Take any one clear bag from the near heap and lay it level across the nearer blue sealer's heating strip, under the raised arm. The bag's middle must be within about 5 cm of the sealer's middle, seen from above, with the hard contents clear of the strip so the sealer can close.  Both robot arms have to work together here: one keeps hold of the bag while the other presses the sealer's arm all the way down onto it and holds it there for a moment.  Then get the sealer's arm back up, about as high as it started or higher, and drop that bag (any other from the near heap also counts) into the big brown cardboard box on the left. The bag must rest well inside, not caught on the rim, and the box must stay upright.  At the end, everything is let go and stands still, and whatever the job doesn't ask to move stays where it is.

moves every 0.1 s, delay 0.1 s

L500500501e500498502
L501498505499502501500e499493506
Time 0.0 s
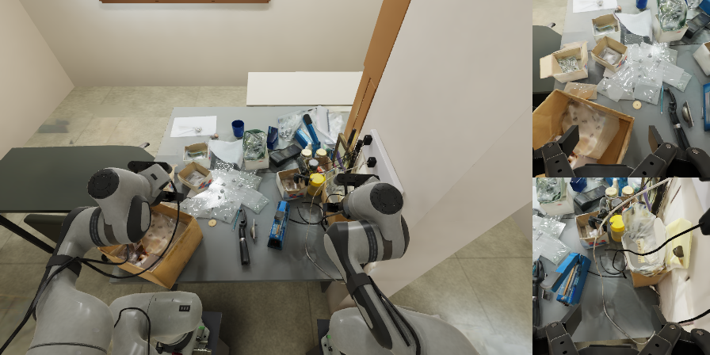C551 R568688367503588548600499495088e581641217 L416685374502586550600501496088e428641223

L502497511498505501500e498486513
L504495518498507502500e497478522
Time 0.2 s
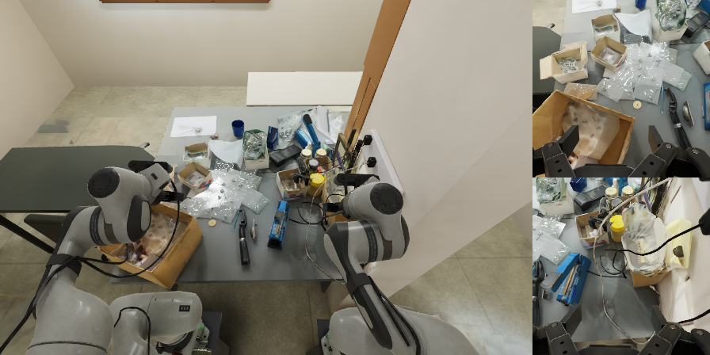C551 R568688367503588548600499495088e581641217 L416684377502587549600502491088e428637226

L505495524497509502500e497474528
L507496529497511503500e497471535
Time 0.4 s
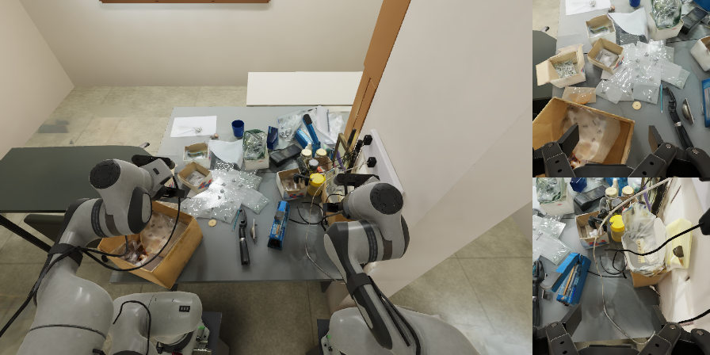C551 R568688367503588548600499495088e581641217 L417684380503588548599504486088e427634230

L509497535496513503500e497468543
L511500540496514503500e497468550
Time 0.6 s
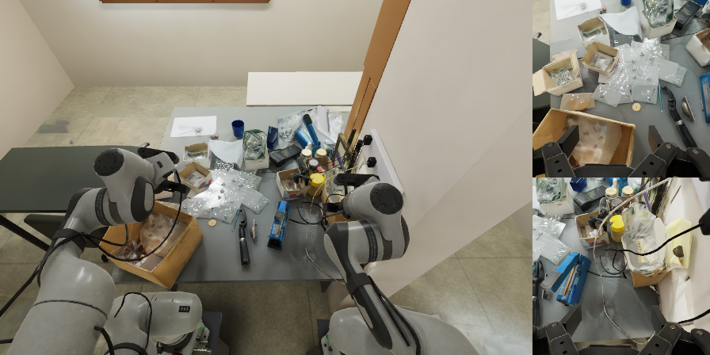C551 R568688367503588548600499495088e581641217 L419683387505589545597506477088e427627238

L513503545495516503500e497470556
L514508550496517502500e497473562
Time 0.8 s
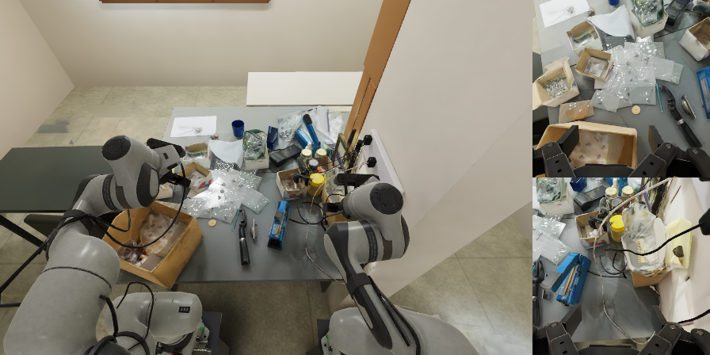C551 R568688367503588548600499495088e581641217 L421684396508591541593507465088e426621250

L517513554496518502500e498477567
L519519555496519502500e499483570
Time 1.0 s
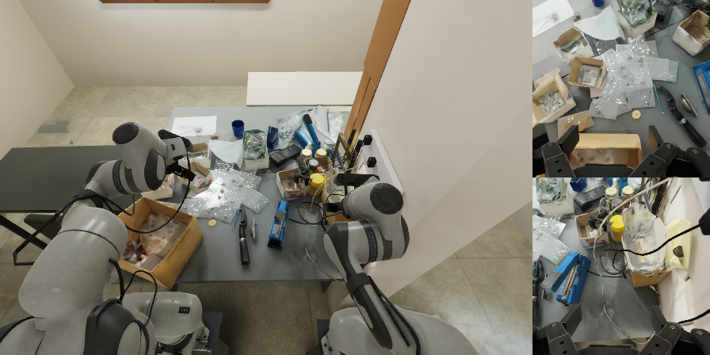C551 R568688367503588548600499495088e581641217 L425687406512592537588508453088e426617263

L522526556496519502500e500489574
L523532557496520501500e501496576
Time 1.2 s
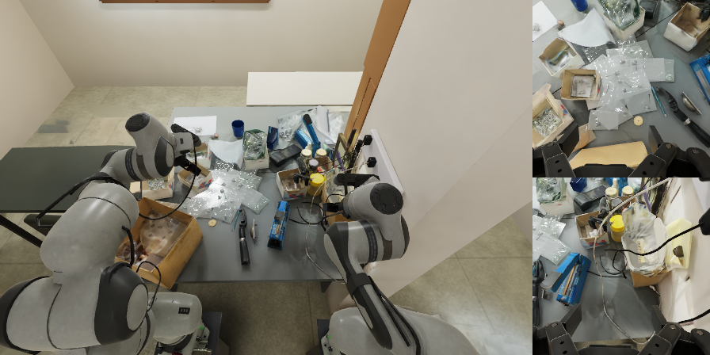C551 R568688367503588548600499495088e581641217 L430693418515594532580508440088e426614278

L525540556497520500500e502504576
L527544554497519500500e503511575
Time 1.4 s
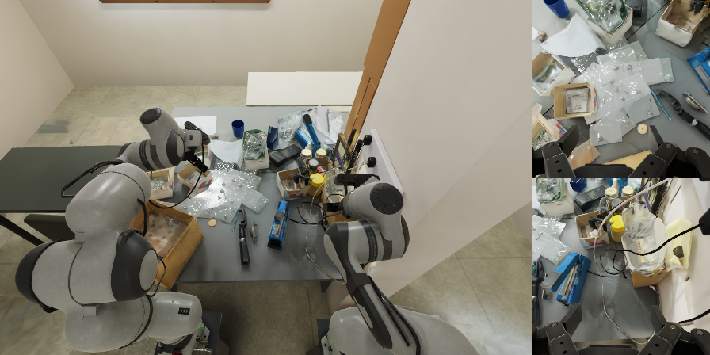C551 R568688367503588548600499495088e581641217 L435701429519595527570506429088e427615294

L527550550498519499500e503517571
L527553545498518499500e504523567
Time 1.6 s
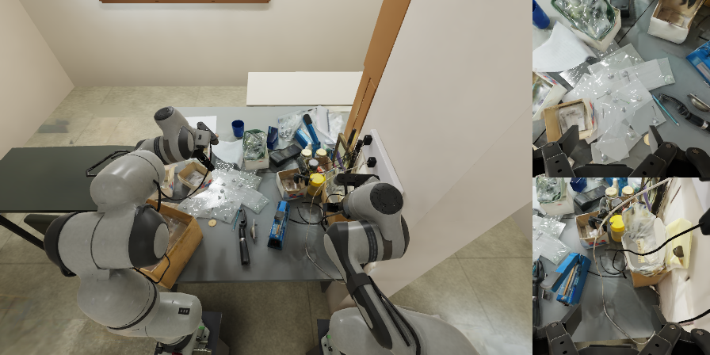C551 R568688367503588548600499495088e581641217 L441712439522595522559505419088e427618309

L526555540498517498500e505527562
L527555535499516498500e506530555
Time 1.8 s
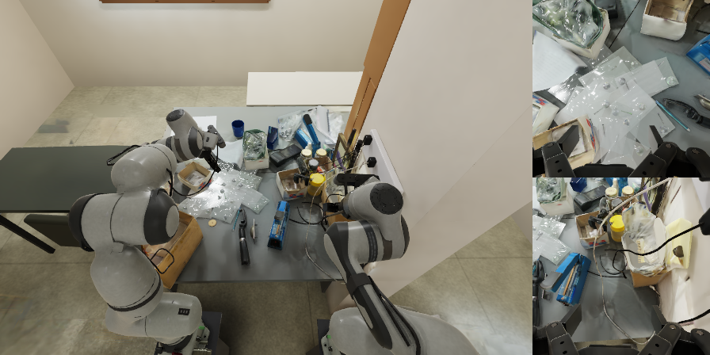C551 R568688367503588548600499495088e581641217 L447725447525595517548503412088e428623322

L525554530499514497500e506532549
L521552523499513498500e505532542
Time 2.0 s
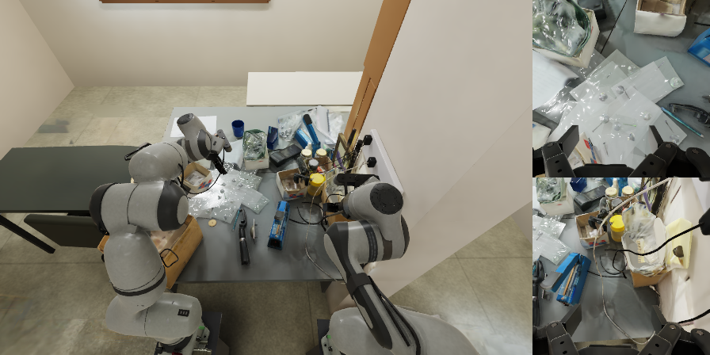C551 R568688367503588548600499495088e581641217 L452737453529595513538501408088e430630332

L519547518500511498500e505530535
L517540515500509498500e504527528
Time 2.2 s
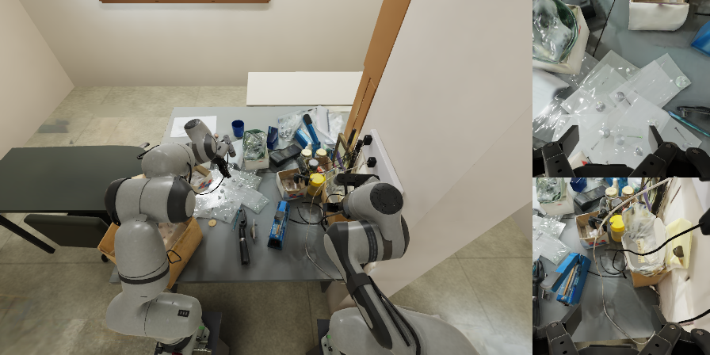C551 R568688367503588548600499495088e581641217 L456747456531595510530500405088e431636339

L513533510500507498500e504523522
L510524508500505498500e502518516
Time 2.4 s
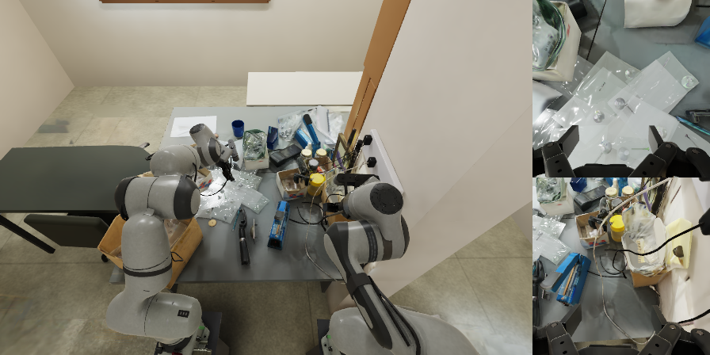C551 R568688367503588548600499495088e581641217 L459755458532594508525500403088e432641344

L506513504500503499500e502510508
L502504502e500504503
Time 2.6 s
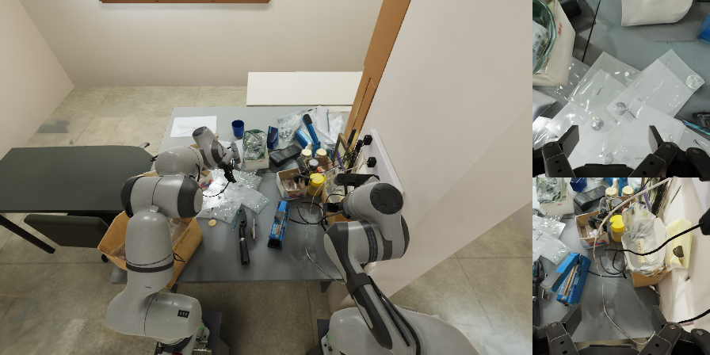C551 R568688367503588548600499495088e581641217 L461758459533594507522500403088e432643346

hold
hold
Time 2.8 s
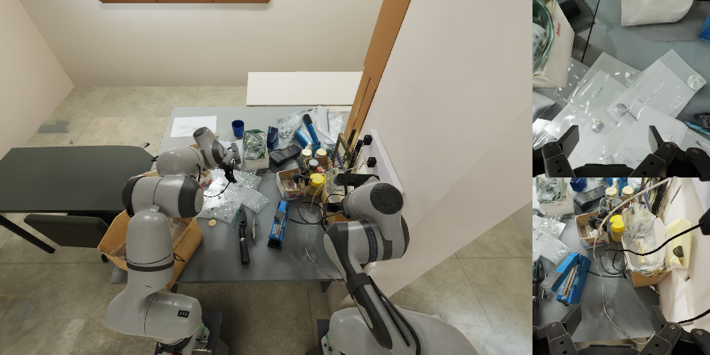C551 R568688367503588548600499495088e581641217 L461758459533594507522500403088e432644347

hold
hold
L502508500500500500460
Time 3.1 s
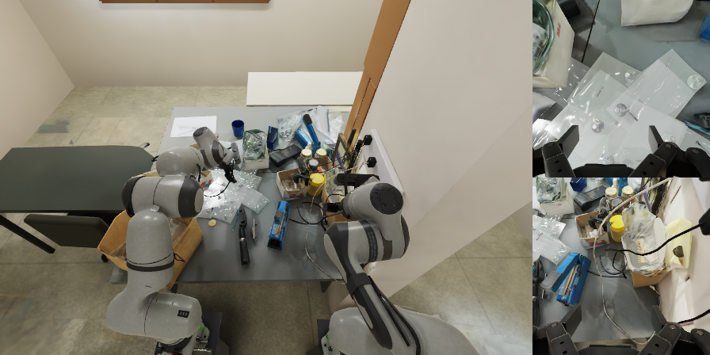C551 R568688367503588548600499495088e581641217 L461758459533594507522500402088e432644347

L505517499500500500460
L508526500500500500462
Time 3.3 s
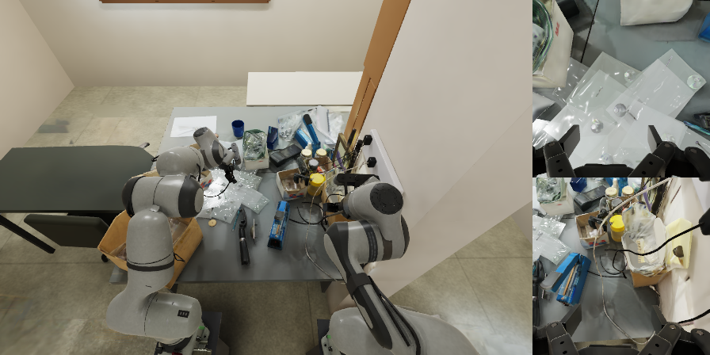C551 R568688367503588548600499495088e581641217 L462761459533594507522499402077e432645348

L509526501501500500471
L507518501501501499481
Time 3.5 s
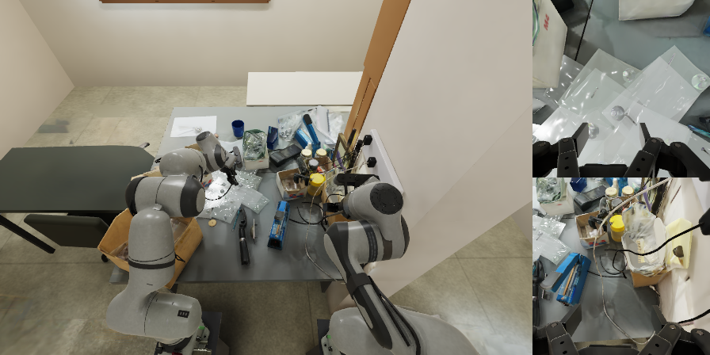C551 R568688367503588548600499495088e581641217 L463767459533594507522499402059e433647349

L505513502501500499490
L504511502
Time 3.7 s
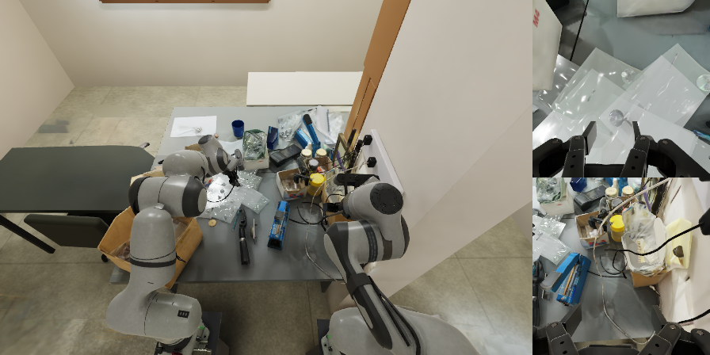C551 R568688367503588548600499495088e581641217 L464770459534594507522500402048e433649350

L504511502
L504509502
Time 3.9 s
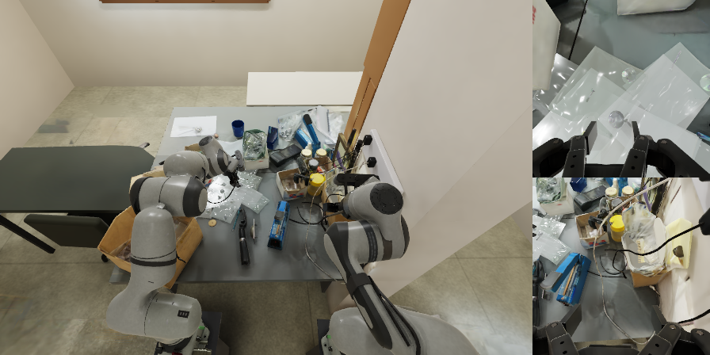C551 R568688367503588548600499495088e581641217 L465772459534594507522500402048e434650351

L503506502
L503506502
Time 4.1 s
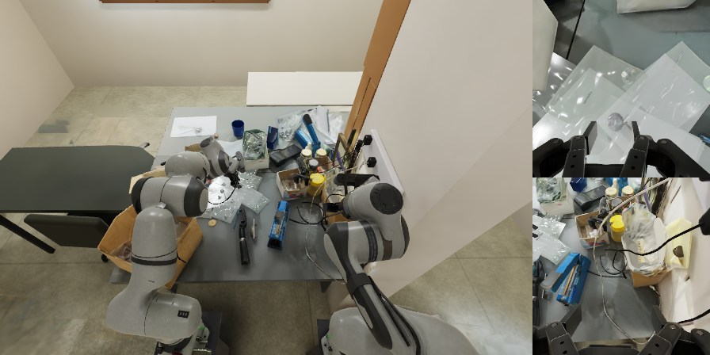C551 R568688367503588548600499495088e581641217 L466773459534594507522500402048e434651352

L504508502
L503508502
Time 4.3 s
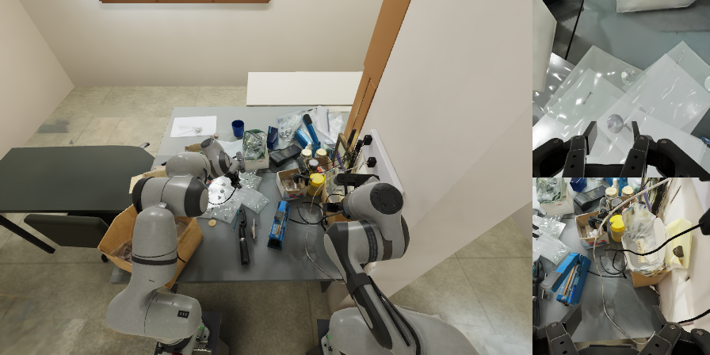C551 R568688367503588548600499495088e581641217 L466775459534594507522500402048e434652352

L502505502
L501502501500500500460
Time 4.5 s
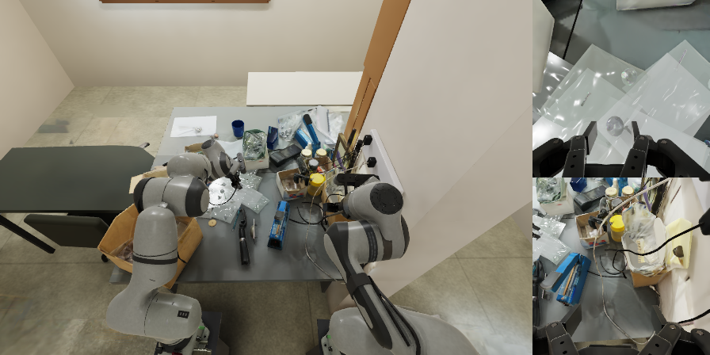C551 R568688367503588548600499495088e581641217 L466776459534594507522500402048e434652353

L501501501500500500460
L501501501500500500460
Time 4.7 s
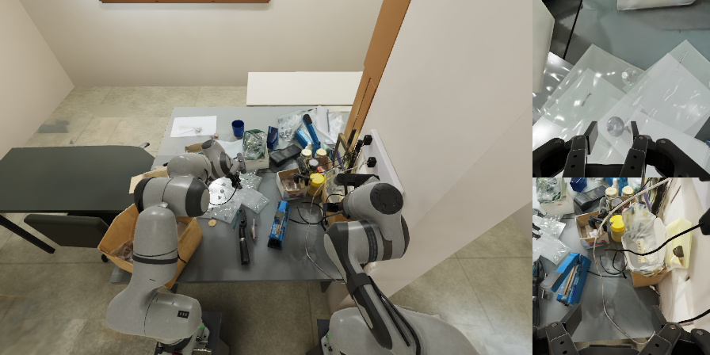C551 R568688367503588548600499495088e581641217 L467776459534594507522500402037e434652353

L501501501500500500464
L500501501500500500473
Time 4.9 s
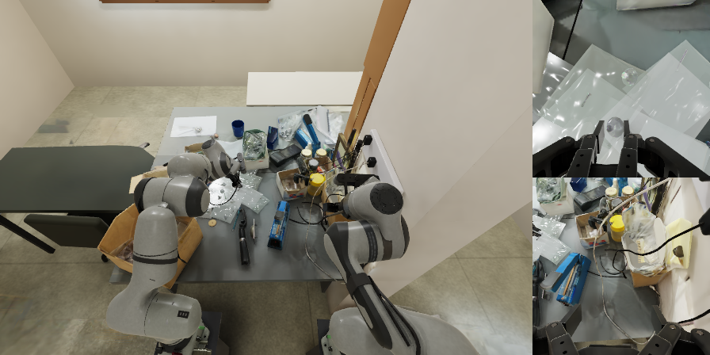C551 R568688367503588548600499495088e581641217 L467776459534594507522500402025e434653353

L500501500500500500476
L500501500500500500476
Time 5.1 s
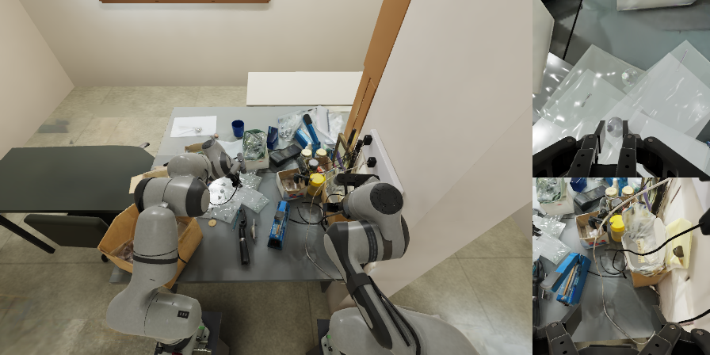C551 R568688367503588548600499495088e581640217 L467776459534594507522500402025e434653353

R494504503501496500494 L501491496500500500476
R488509505501493500494 L502482493
R481514508501490501487 L503471486
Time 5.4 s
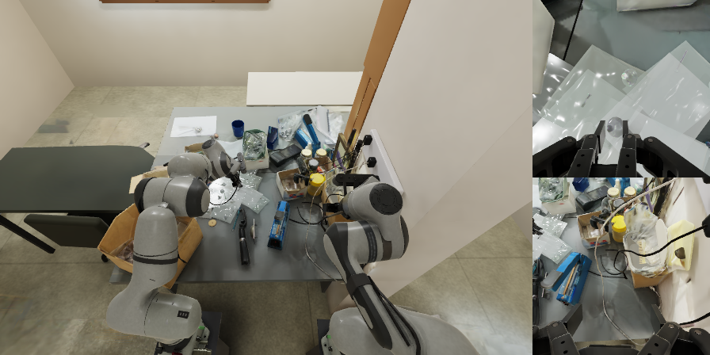C551 R566690368501587549600498500082e583640217 L467773459534594507522500402025e434650351

R480515509502488501491 L503467482
R483511508502490501494 L502475483
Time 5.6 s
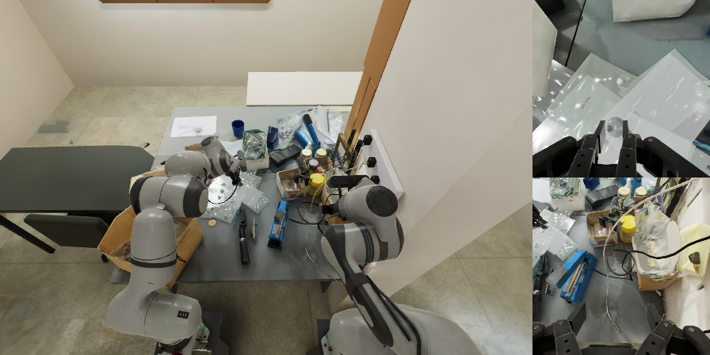C551 R562693369497587550600499509073e585638219 L468766455534594507522500402025e434645348

R481514508502489501490 L503482479499497500490
R477516511502486501490 L505486474499495500490
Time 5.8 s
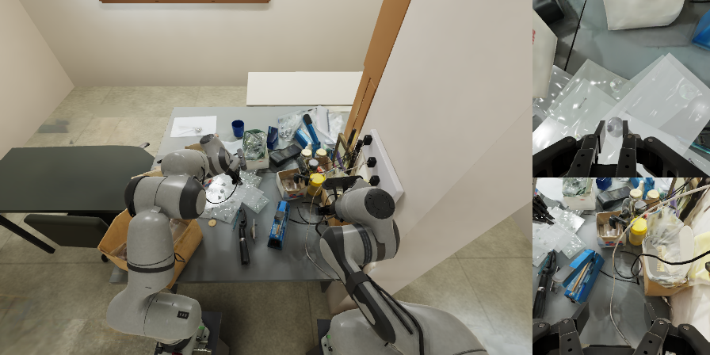C551 R559695371493586550599498517070e588636221 L469762452534594507523499403025e435641344

R473520513502484502483 L506487469499495500490
R474520512502485502491 L507488468499494500490
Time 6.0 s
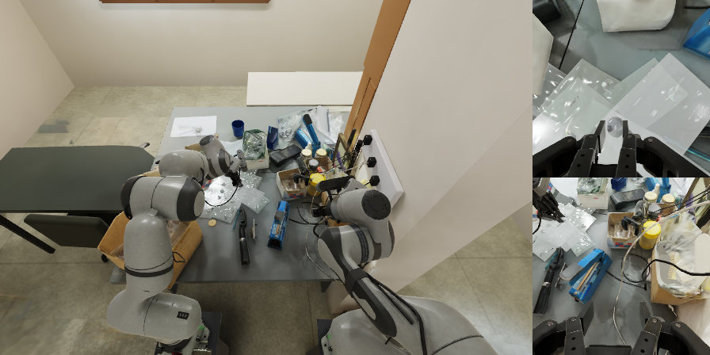C551 R553700373486585550596499528060e592633226 L470759446534594507527498404025e435636340

R474518511502485502484 L505495469499494501490
R474519512502484502491 L506497469499494501490
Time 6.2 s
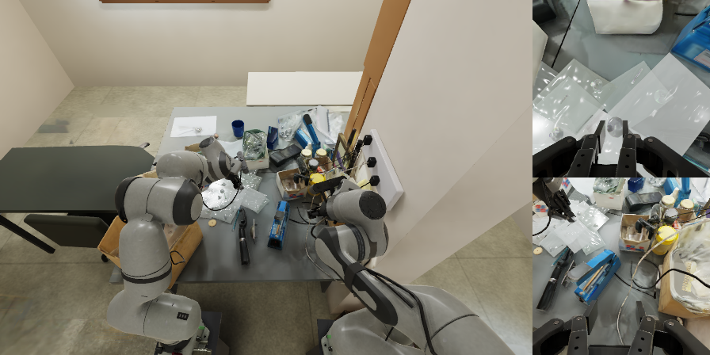C551 R548703375480584550592499539051e595629232 L471758440533594508531497405025e436633335

R474519513502484502483 L507497468499494500490
R474518512502485502490 L505497468499494500490
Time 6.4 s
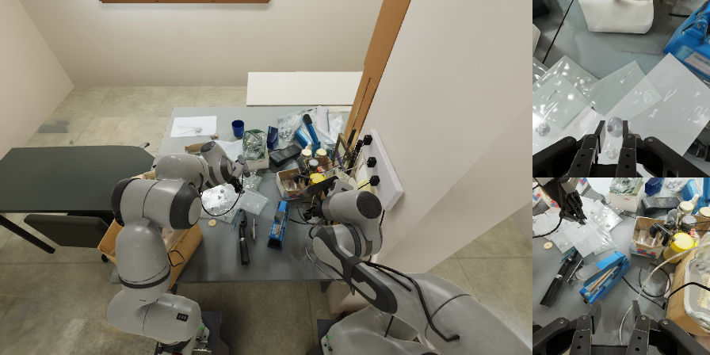C551 R542707378473584548587499549041e598625239 L473757433533594508535496407025e436629331

R474517511502485502483 L505499468499493500490
R474518512502484503491 L507500468499493500490
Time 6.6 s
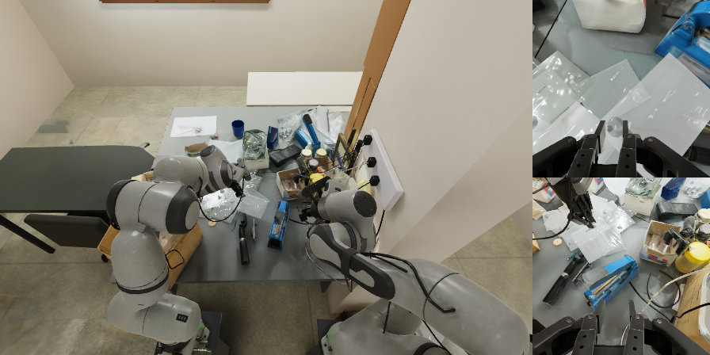C551 R537711380468583546581499559031e601622248 L474757427532594509540495409025e436627327

R474519513502484503484 L508500469499494500490
R475517512502486503491 L506499471499494500490
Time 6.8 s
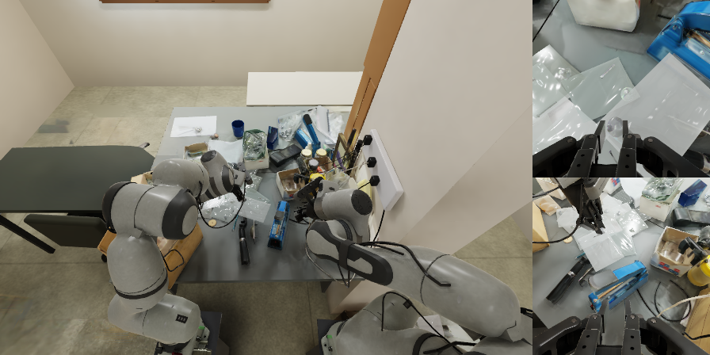C551 R532715382461581543573499568022e603620258 L475758420532594509544494411025e437624323

R484510508501492502493 L504498481500496500490
R488508506500493501491 L502499486500498500490
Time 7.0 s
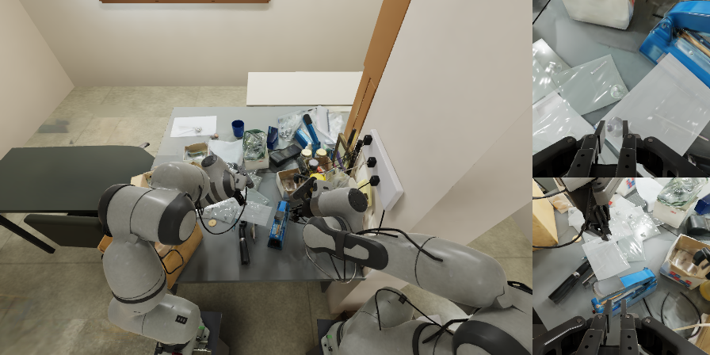C551 R527718384457580541569500573014e604619265 L476757416532594510547493412025e437623320

R489508505501492501491 L502500489500498500490
R487509506500492502493 L502499488500498500490
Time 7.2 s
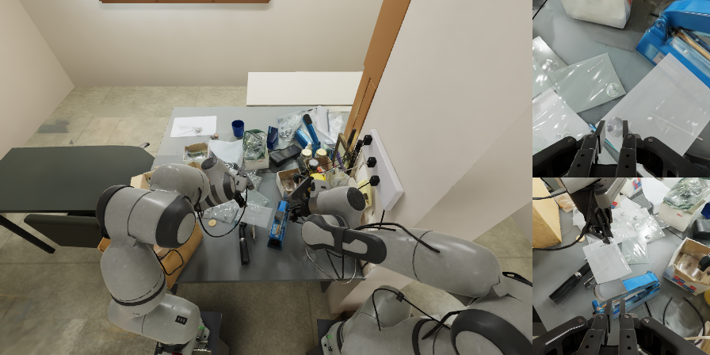C551 R525719384454580538564500577005e605618270 L477757414532594510548493413025e437622318

R490508507501495501500 L503499489500498500490
R493504504500496500500 L501499492
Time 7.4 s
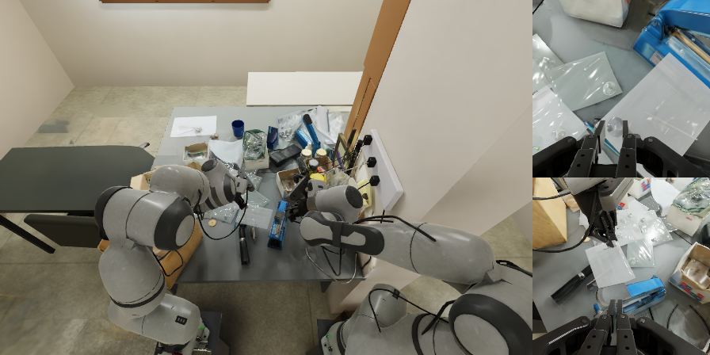C551 R523721386452580537561500580005e606618274 L477757412532594510550493414025e437621317

R494504503500497500495 L500500497
R495504503500497501495
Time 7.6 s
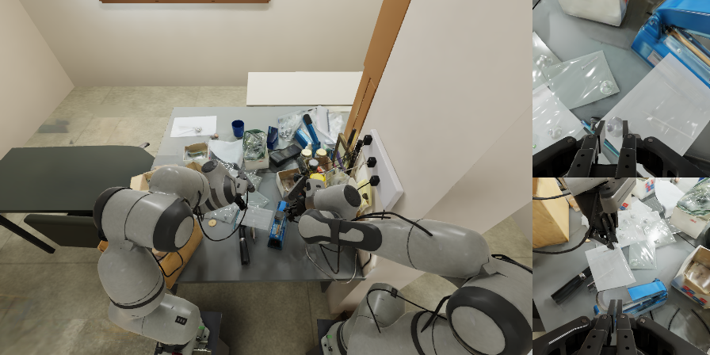C551 R522722386451580536559500581004e606618276 L477757411531594510550493414025e437621317

R495505504501497501500
R494505504501497501500
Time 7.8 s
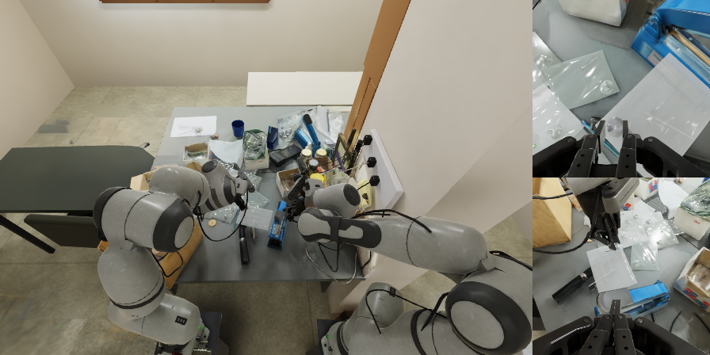C551 R521722386450579535557500582000e606618278 L477757411531594510550493414025e437621317

R494505504500497500500
R496503503
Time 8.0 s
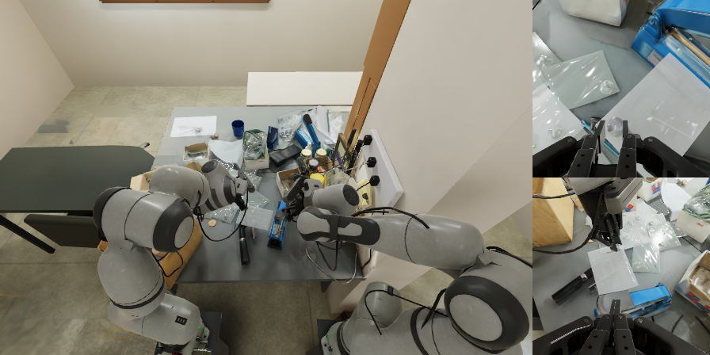C551 R520723387449579534555500583000e606618280 L477757411531594510550493414025e437621317

R499501502
hold
